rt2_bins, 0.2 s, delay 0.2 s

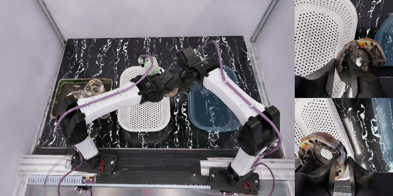R 318 -34 193, 41 21 -89, -25 -91 -33, 23. L 313 48 199, 76 9 -64, 32 -91 25, 27. Camera -161 -2 973, 47 10 -88, 13 -99 -4

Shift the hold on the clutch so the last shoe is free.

0 128 130 131 129 126 128 255 127 128 123 131 131 127 133
